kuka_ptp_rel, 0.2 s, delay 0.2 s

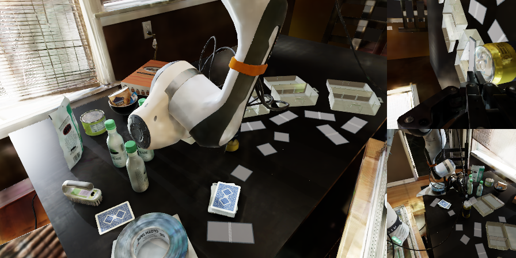R joints 11 37 12 -118 -67 93 71, 491 -46 163, -1 -95 -33, 3 33 -94, 5. Camera 195 495 546, 49 -63 -60, -80 -60 -3

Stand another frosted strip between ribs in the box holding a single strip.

PTP_REL {A1 -6.30, A2 -3.38, A3 -0.22, A4 -1.45, A5 1.51, A6 8.78, A7 -5.59}
GRIP(0.0)
